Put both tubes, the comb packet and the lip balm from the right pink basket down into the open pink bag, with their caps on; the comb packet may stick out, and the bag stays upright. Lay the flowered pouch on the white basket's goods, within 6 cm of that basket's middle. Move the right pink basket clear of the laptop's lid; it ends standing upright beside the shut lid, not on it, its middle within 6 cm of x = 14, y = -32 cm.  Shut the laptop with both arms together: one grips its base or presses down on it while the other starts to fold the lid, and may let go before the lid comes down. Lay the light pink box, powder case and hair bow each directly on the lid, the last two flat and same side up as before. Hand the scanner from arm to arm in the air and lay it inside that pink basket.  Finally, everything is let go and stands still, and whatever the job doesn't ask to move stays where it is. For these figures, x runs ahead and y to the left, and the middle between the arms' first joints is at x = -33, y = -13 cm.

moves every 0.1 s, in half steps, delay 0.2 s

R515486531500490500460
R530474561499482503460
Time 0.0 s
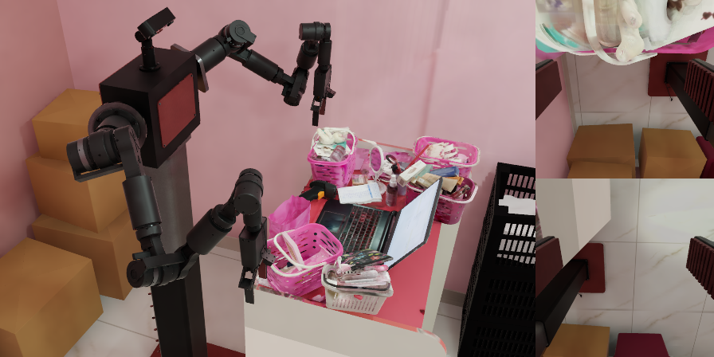C535 R494796526503600501467502406088e442763518 L548786744497600500468499405087e530758786

R545462590499472503460
R552456605499468503477e572446529
R555458612501466502500e570440535
R555464612498462501500
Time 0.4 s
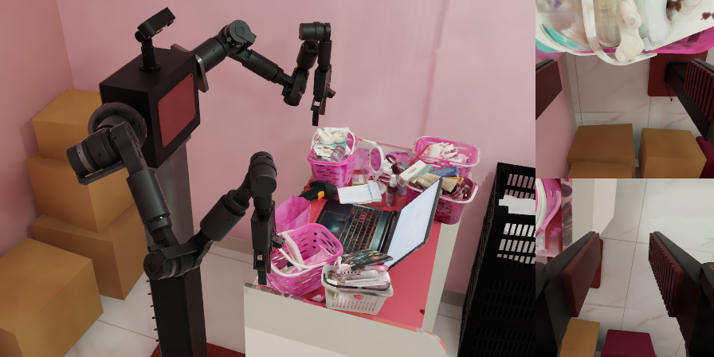C535 R501789542500600500484501401032e452757523 L548786744497600500468499405087e530758786

R554476617500460500500
R554484623500458500500
R553490624500458500500e550454563
R553494624502458499500e544452565
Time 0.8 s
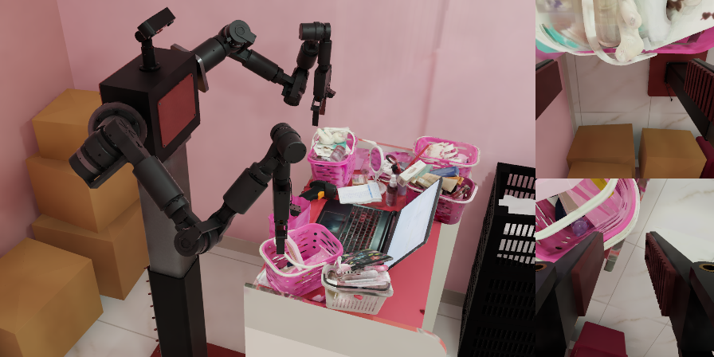C535 R512784565499600500512500401033e464747533 L548786744497600500468499405087e530758786

R551500620502458499500
R551504618500458500500
R541518602500468500500
R532532589499478498500
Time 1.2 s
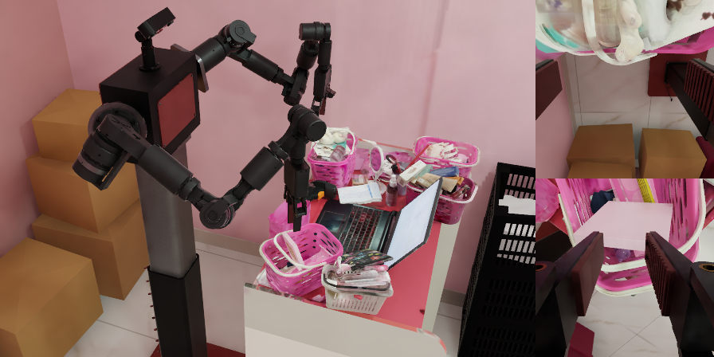C535 R523784589499600500542501409033e472740547 L548786744497600500468499405087e530758786

R524542572500484500500
R519546559500486500500
R510526533500492500500
R500508513
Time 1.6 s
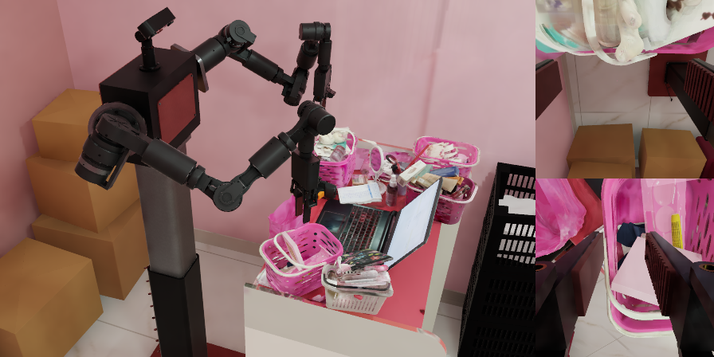C535 R529792603500600500554500416033e475737557 L548786744497600500468499405087e530758786

R499500504
hold
hold
hold
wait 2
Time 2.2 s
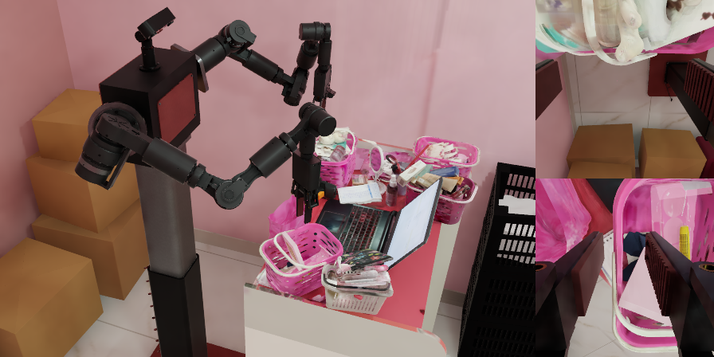C535 R528794605500600500555500417033e474739559 L548786744497600500468499405087e530758786

hold
R498530505
R495560510500502500500
R493572511
R493574509
R495564504
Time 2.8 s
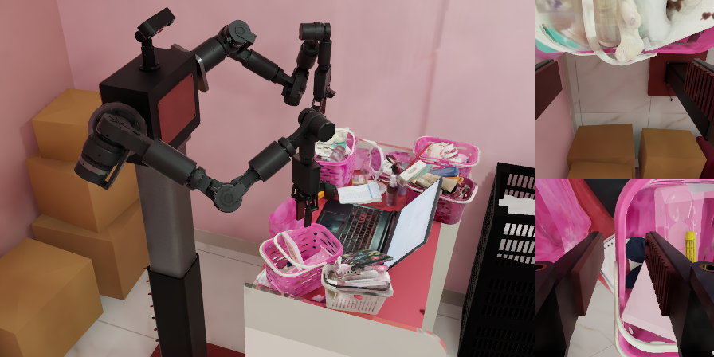C535 R528802607500600500554500416033e473742559 L548786744497600500468499405087e530758786

R496556501
R498532501
R497512499
hold
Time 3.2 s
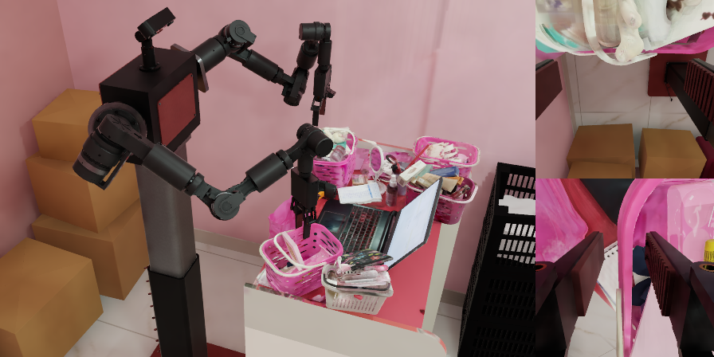C535 R528813607500600500554500416033e470747559 L548786744497600500468499405087e530758786

hold
R500500500502500499491
R501500502502500499491
R502500499499500498482
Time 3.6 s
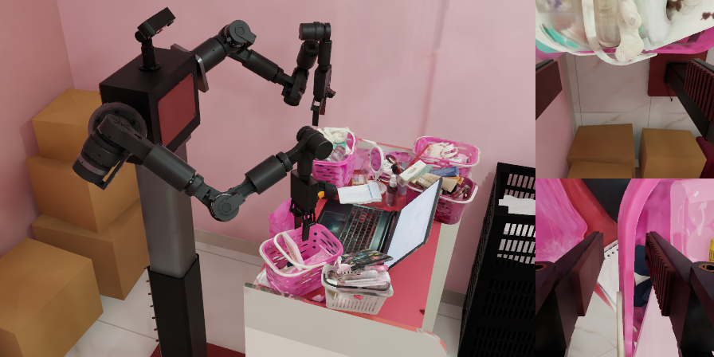C535 R528813607500600500554500416031e470748559 L548786744497600500468499405087e530758786

R500500500500500500485
R500500500500500500487
R500500500500500500493
R500500500500500500495
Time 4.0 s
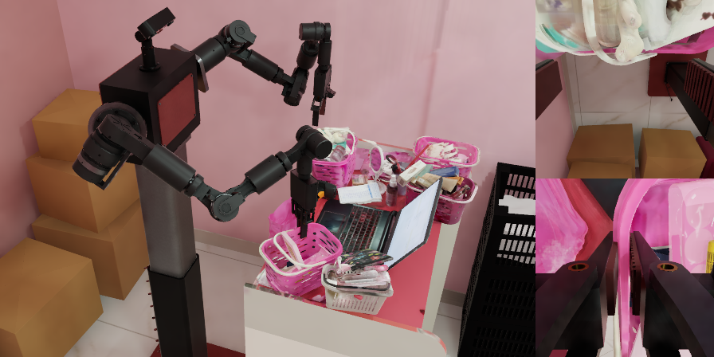C535 R528813607500600500555500416007e470748559 L548786744497600500468499405087e530758786

R500500500500500500495
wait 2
R496488499499500503494
R491474499498500505494
R480476497496506506494
R475482494497512503494
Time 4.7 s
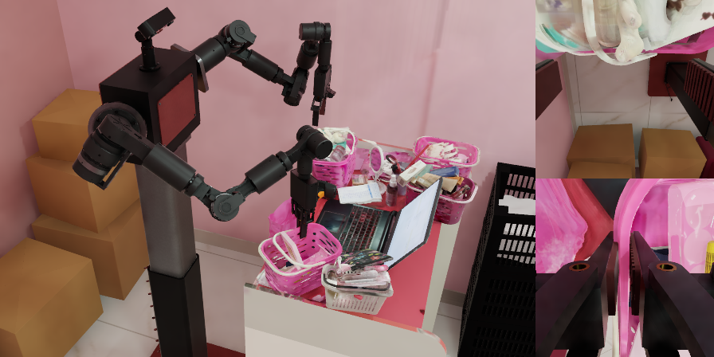C535 R526812606498600499554500416007e470748559 L548786744497600500468499405087e530758786

R477490489499516503494
R482496485499522503494
R493500486499528503494
R502500487498532501494
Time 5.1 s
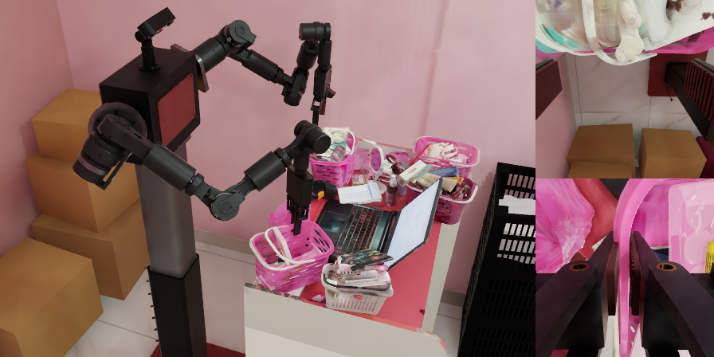C535 R522809606496600499544500410007e470748559 L548786744497600500468499405087e530758786

R507502483498536501494
R508502480499534503494
R512502479501534502494
R515504476501536502494
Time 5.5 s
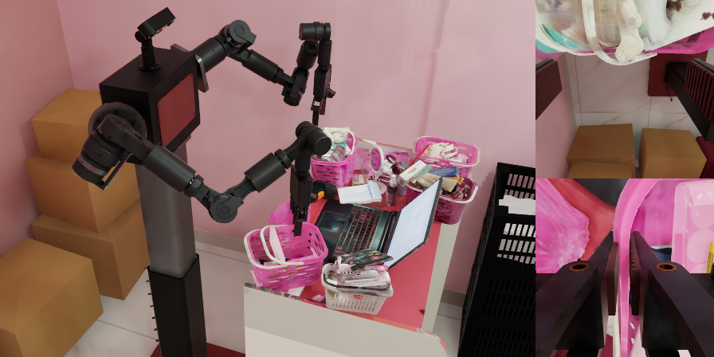C535 R524808603495600500519500402007e470749559 L548786744497600500468499405087e530758786

R518504472499534503494
R522504471499534503494
R521504469500534500494
R523502469500534500494
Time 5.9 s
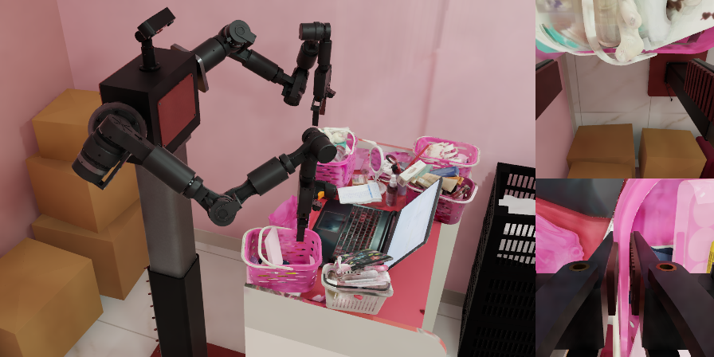C535 R527810598493600500493500400007e470749559 L548786744497600500468499405087e530758786

R520504474501530502494
R516506479501526502494
R510510488500514500494
R506514494
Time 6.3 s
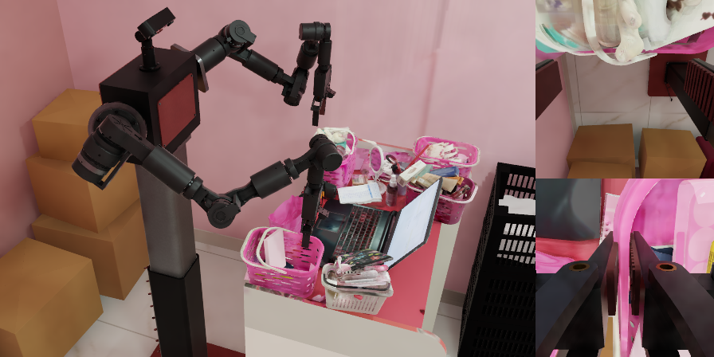C535 R531811593493600502470500405007e470748558 L548786744497600500468499405087e530758786

R501518496
R499520498
R499514498
R499506498
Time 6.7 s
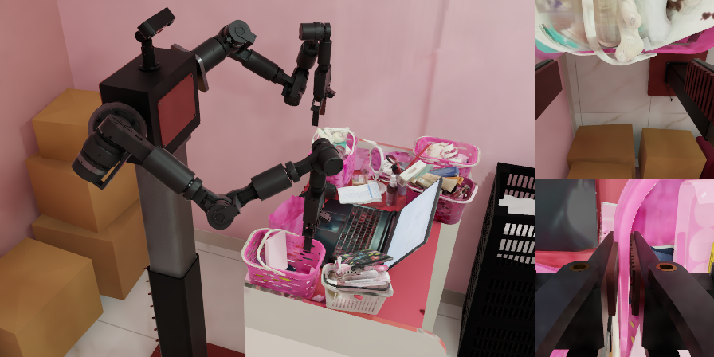C535 R532813592494600503468501405007e470749558 L548786744497600500468499405087e530758786

R500502500
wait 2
R499500498501500502534 L508498468496508495460
R499500498501500502534 L514498433492516490460
R499498498500500500529 L521498399488522485462e522474486
